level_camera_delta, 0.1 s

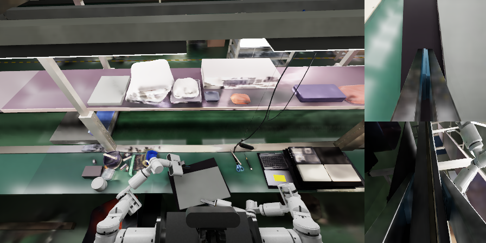R 109 1213 288, -95 6 30, -3 -99 10, 22. L 17 1190 528, 73 66 16, 21 0 -98, 0. Camera 1251, -2 77 64, 100 3 0

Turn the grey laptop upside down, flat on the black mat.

R499496501498500499478 L486498502500499500500
